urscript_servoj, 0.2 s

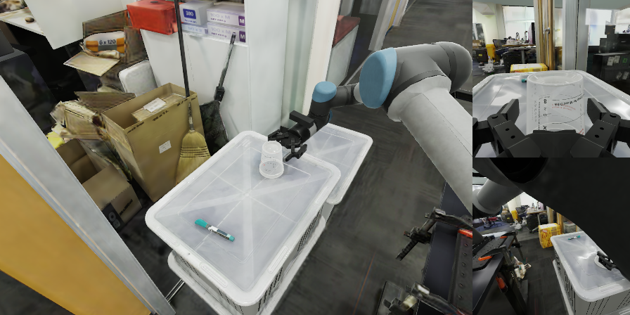R joints -226 -12 49 -44 -33 -174, 668 -196 75, 23 97 -6, 97 -23 -1, 85. Camera 363 410 702, 45 -57 -69, -82 -57 -6
servoj([-3.9405, -0.2043, 0.8532, -0.7661, -0.5743, -3.0363])
rq_move(1)

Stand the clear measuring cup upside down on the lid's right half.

servoj([-3.9875, -0.3189, 0.9021, -0.8633, -0.6366, -2.9116])
rq_move(0)
